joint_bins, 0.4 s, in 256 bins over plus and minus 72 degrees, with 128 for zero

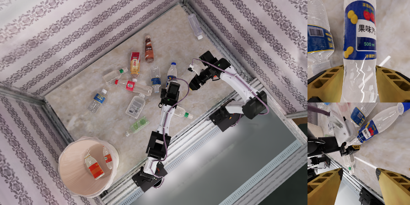R joints 0 78 64 -67 -34 -10, 253 -212 163, 14 56 -81, 25 -81 -52, 69. L joints -55 122 89 -30 -3 -7, 306 -99 42, 32 -32 -89, -72 -70 -1, 54. Camera 148 148 1368, 12 -9 -99, -61 -80 0

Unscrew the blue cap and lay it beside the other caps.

128 128 128 128 128 128 191 138 118 130 117 141 149 35
